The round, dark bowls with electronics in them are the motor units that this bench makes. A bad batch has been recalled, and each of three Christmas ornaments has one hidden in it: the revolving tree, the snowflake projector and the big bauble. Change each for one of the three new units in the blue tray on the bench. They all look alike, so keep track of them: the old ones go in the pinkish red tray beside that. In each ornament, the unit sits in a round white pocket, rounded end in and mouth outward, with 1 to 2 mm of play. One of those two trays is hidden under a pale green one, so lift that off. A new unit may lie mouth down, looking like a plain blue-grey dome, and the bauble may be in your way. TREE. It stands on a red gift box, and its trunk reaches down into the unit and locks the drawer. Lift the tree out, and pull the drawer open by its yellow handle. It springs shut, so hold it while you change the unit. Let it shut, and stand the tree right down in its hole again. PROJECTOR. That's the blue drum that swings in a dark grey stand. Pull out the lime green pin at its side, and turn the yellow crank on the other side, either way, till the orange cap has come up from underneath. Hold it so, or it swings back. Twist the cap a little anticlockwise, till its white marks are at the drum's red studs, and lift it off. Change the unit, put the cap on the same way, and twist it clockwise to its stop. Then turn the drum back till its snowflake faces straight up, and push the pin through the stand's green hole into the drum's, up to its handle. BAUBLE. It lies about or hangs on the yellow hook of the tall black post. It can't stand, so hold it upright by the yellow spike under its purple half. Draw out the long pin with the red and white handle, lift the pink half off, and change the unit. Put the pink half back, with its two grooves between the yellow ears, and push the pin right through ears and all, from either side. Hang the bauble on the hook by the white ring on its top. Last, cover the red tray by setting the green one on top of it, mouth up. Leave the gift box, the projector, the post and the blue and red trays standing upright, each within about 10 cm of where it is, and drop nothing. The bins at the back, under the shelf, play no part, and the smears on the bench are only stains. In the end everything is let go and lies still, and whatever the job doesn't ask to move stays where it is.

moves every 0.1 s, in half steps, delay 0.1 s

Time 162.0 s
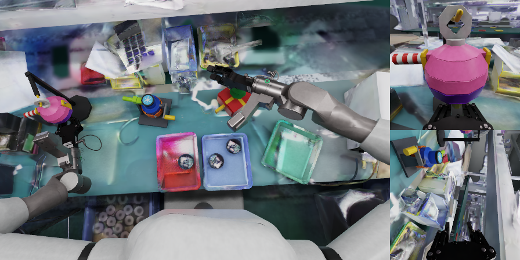C574 R511651339417527549472404507036e624608258 L379687317469513594595499532020e377611222

L498504496
L498504496
L498504496
L500500500
hold
L500498500
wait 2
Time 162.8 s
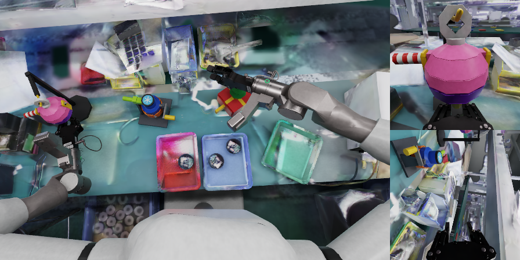C574 R511651339417527549472404507036e624608258 L379687316469513594595499532020e377611221

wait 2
L501498503502500501531
L501498503502500501531
L503500502501502498525
L502500501501502498508
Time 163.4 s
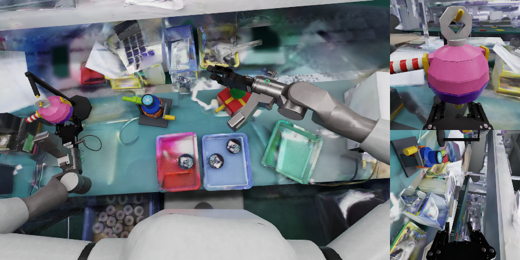C574 R511651339417527549472404507036e624608258 L379686316468513594595499532042e377611222

hold
hold
hold
hold
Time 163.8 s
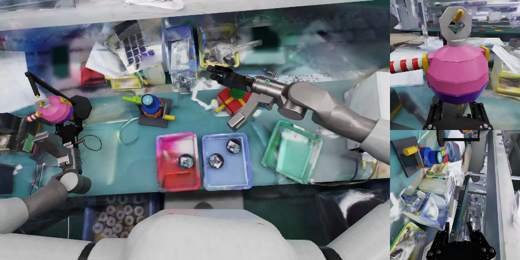C574 R511651339417527549472404507036e624608258 L379686316469513594595499532049e377611222

hold
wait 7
R510496494 L501500494
R520492489 L505498487
R524490486 L506498482
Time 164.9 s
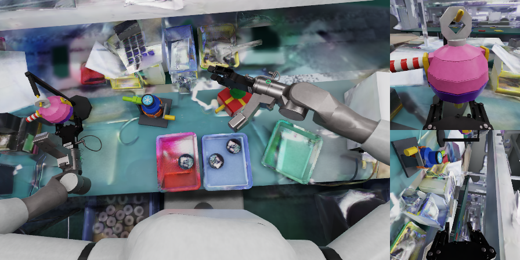C574 R513651339417527549473404507036e625608256 L379686316469513594595499531049e377611221

R524492486 L505498484
R523492488 L504498486
R523494488495504501500 L505498484
R525496489491508504500 L506498482
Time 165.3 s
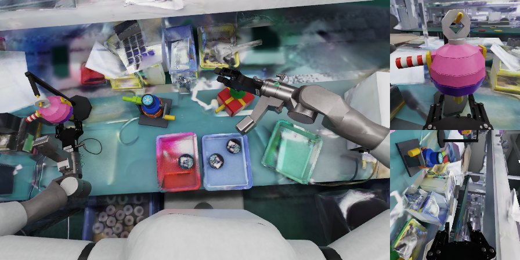C574 R517650336417527549473404508036e628608251 L380686313469513594595499531049e376610220

R526496487489510507500 L507498481
R526496487489510507500 L507498481
R522500490487510506534 L512500479496508502485
R520504493483512509535 L518500478494516503485
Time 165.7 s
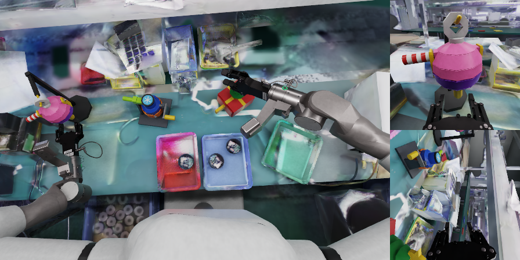C574 R522649334420528553478404518041e631607246 L381686309470513595595499530047e376609218

R520506493483514509523 L517498475494518503490
R513506494490510506507 L508498482496510502500
R512508495487510506500 L513500486496514507500
R516512496481514510500 L524500486493524508500
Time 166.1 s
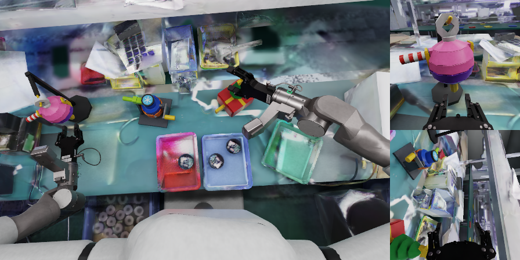C574 R526650333423529557486405529070e633608242 L385685305481516597598502519035e376606212

R516512496483514509500 L516500484493522508500
R515512495483512509500 L513496486497520510500
R515514495482514511500 L523498488496522511500
R516514496482514511500 L521500487496520511500
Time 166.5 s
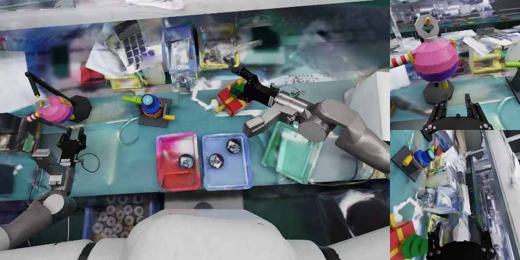C574 R529652332427531560496409542070e634608239 L390686302497519598600509502035e377603207

R513514494482514511500 L523498488498520511500
R514514496483514509500 L523498488497522512500
R512514495483512509500 L524500491497522512500
R508510498490508506500 L512498495499512509500
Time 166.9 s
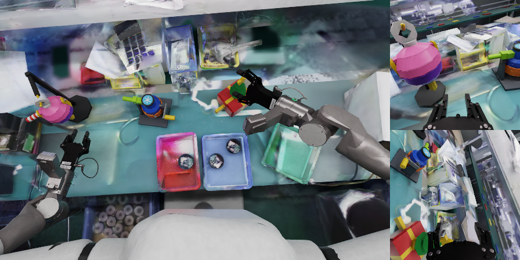C574 R532654331431533564507415552070e634608237 L396686300511522597598516486035e378600204

R508510498490508506500 L515498495499512509500
R510512499486512508500 L523498492500516512500
R513514498483514509500 L526500492500518512500
R508510498487508506500 L517500494499514509500
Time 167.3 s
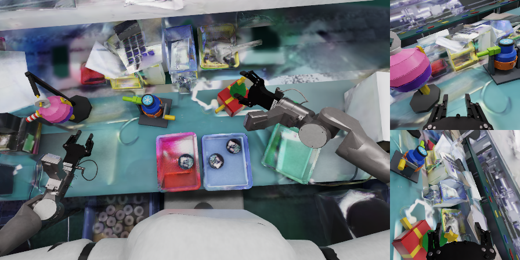C574 R534657331434536566516421559070e635609236 L400686298520523595594523475035e378599202

R507510500489508507500 L516498496501514510500
R512512500486512508500 L524498495502516513500
R513514498486514508500 L526500494502518513500
R507508500490510506500 L521498496501514510500
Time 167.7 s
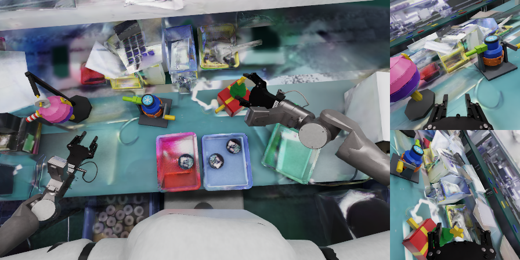C574 R536659331437539567525428565070e635609235 L405686297529525592588530464035e378599201

R507510500489508507500 L520498498503514511500
R509510501486510508500 L525498496505516512500
R512514500484512507500 L526498499505516512500
R507508500489510507500 L521496500503512511500
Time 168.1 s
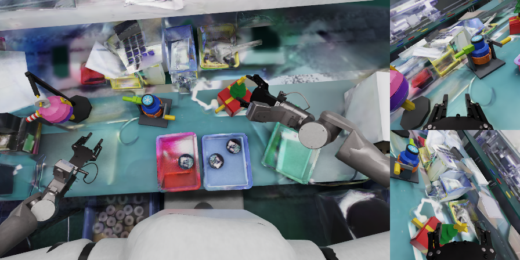C574 R538662331440542568534437570070e635609234 L410686295538526589581538455035e378599201

R507508500489510507500 L522496501506514510500
R509512501486512508500 L528496500506516510500
R509512501486512508500 L528496500506516513500
R506510501489510507500 L525496501505514512500
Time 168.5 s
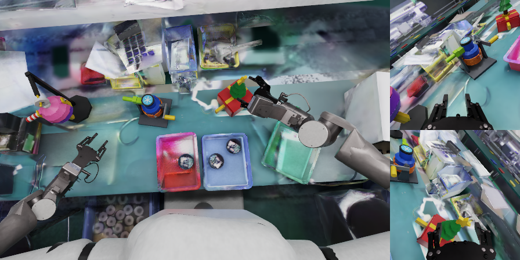C574 R540664331443546569543446572070e635609234 L415686294545527585572545447035e378599201

R506510501489510507500 L524494502506512510500
R506512501486510508500 L528496500507516511500
R506514501486510508500 L530496501509516512500
R508510502490510506500 L526496503507512511500
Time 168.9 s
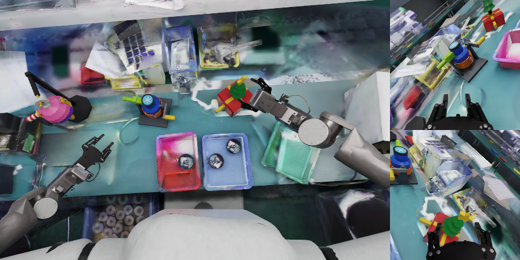C574 R542666331446549568552456573070e635609235 L421686293552528581562553442035e378599201

R506512501487510506500 L526496503507512508500
R505512503486510508500 L530494504508516509500
R507512504486512508500 L530496504509516512500
R505512503489510507500 L525496505509512512500
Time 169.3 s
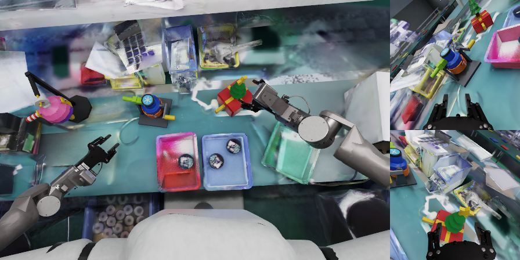C574 R543669331448553567560466573070e635609235 L426687292558529576551560438035e378600202

R502510504489510507500 L528494504508512509500
R504512505487512506500 L532494505510514510500
R504514505487512506500 L532494505511516513500
R502512504489510507500 L528494504508514509500
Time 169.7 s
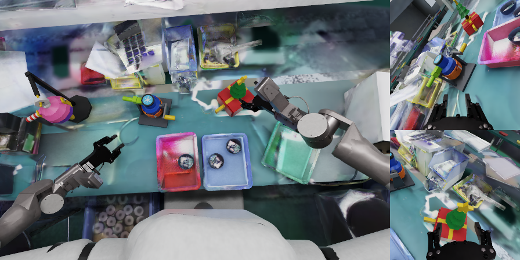C574 R544672332451556567567476570070e634610237 L431687292563530572539567437035e378601203

R501512505487510506500 L528496504508514509500
R502514508486510508500 L533496503510514510500
R501514510486510508500 L535494504512514511500
R502512508489510507500 L529494505511514509500
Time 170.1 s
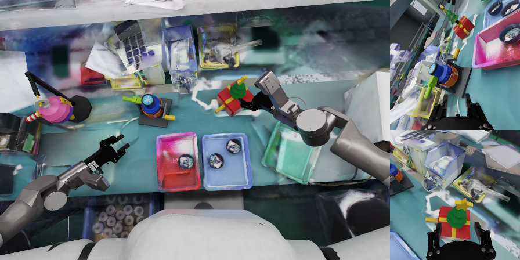C574 R545674332453560565573485567070e634610239 L436687292567532568529573438035e377601204

R496514511490510506500 L529494505511514509500
R491520516489510507500 L529496505512514511500
R488522516489510507500 L531494506512514511500
R491520516490508506500 L531494506511512509500
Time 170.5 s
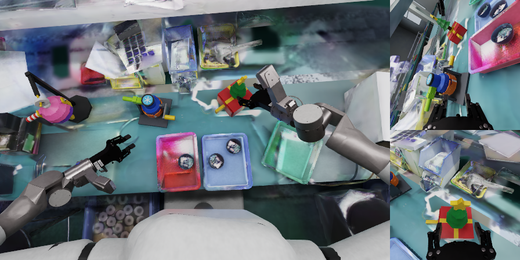C574 R544678335455563563579496561070e632611243 L443687292571533562515579441035e377603206

R494510510494504503500 L531494506511512509500
R499502506 L534494506513514510500
R499500502 L533494507513514510500
L529494505511512509500
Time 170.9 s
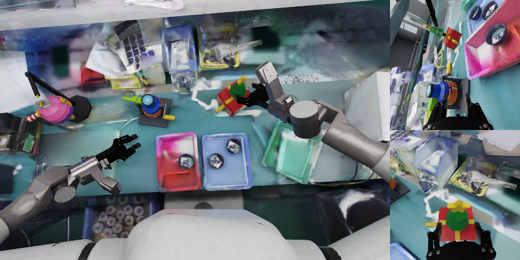C574 R543680337455565561581500559070e631612246 L448687292574534558504584446035e377604208

L529496505513514510500
L533496507513514510500
L533494507513514510500
L529494505511512509500
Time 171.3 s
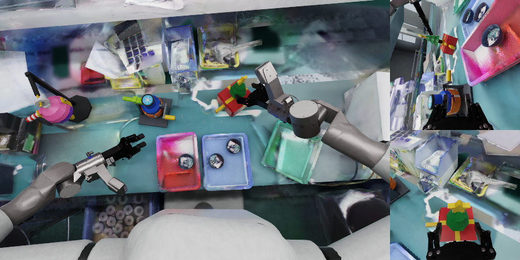C574 R543680337455565561581500559070e631612246 L454688293577535554492588453035e376605211

L530496508513512510500
L533496507515514511500
L534494508513514510500
L530494508511512509500
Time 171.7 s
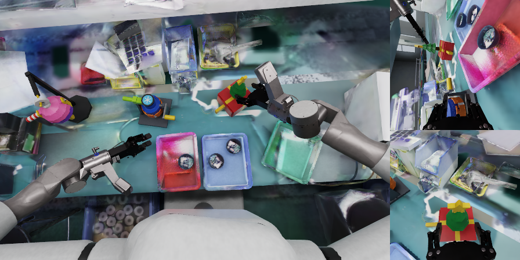C574 R543680337455565561581500559070e631612246 L459688293579537550482590461035e376606214

L530494508513512510500
L531496506515514511500
L533494507516514509500
L530494508512512507500
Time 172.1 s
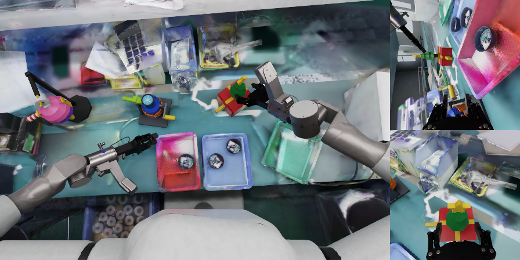C574 R543680337455565561581500559070e631612246 L465688294580539546472591471035e376608217

L530496508511512509500
L532496509515514511500
L533494510516514509500
L530494508514512508500
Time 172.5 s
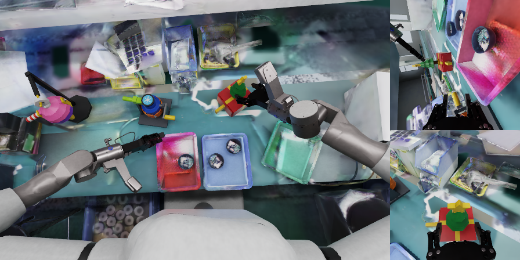C574 R543680337455565561581500559070e631612246 L470689295581541542463591481035e377609221

L530494508513512510500
L532494509515514511500
L532494512516514509500
L529494510512512507500
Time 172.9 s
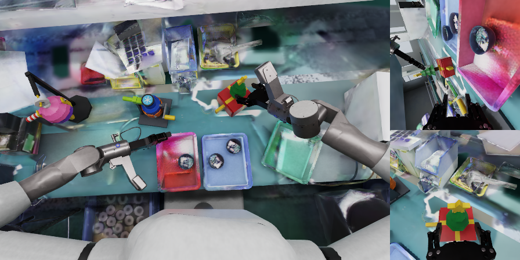C574 R543680337455565561581500559070e631612246 L475689296581544539456589492035e377611225

L526496511514512508500
L528496512516512509500
L531496514515512511500
L528494512513512510500
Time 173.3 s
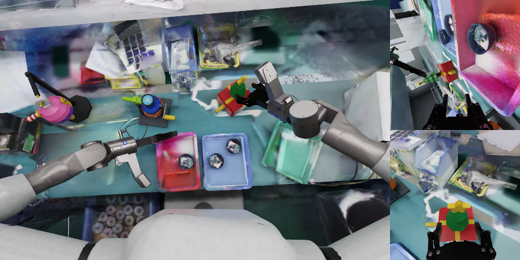C574 R543680337455565561581500559070e631612246 L481689298581547535449586505035e378612230

L529492510514512508500
L530496513516512509500
L532496512516514509500
L528494512514512508500
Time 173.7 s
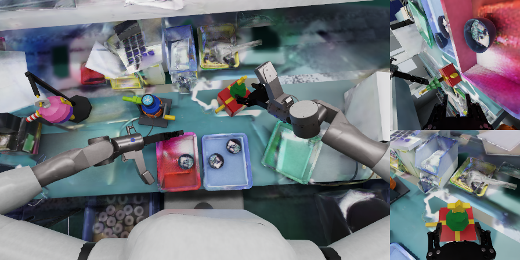C574 R543680337455565561581500559070e631612246 L486690300581549533444581517035e379613235

L526496515513512510500
L528496516515512511500
L530496515515514511500
L525496512514512508500
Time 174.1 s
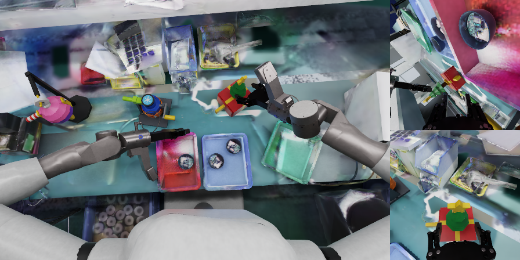C574 R543680337455565561581500559070e631612246 L491690302579553530440574529035e381614241

L524496514514510508500
L526498515515512511500
L529494517515514511500
L526494515511510509500
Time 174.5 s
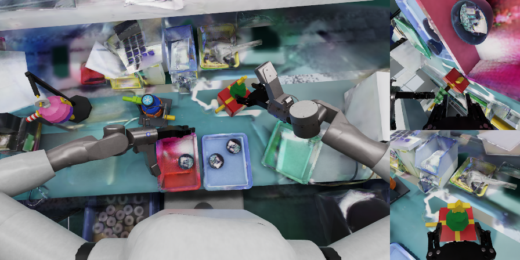C574 R543680337455565561581500559070e631612246 L496691304578556529437567540035e384615247

L525496517513510510500
L526498515514514513500
L528498519514514513500
L525496517513510510500
